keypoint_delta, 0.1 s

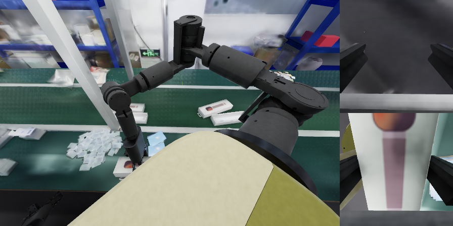R -118 544 165, 6 98 -20, 1 20 98, 74. L -655 782 62, -48 69 54, 72 -3 69, 78. Base. Head -42 49. Camera 609, 0 75 66, 100 0 0

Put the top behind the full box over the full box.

R502507500499501505499498496 L500500500500500500500500500 B500500500 E500500
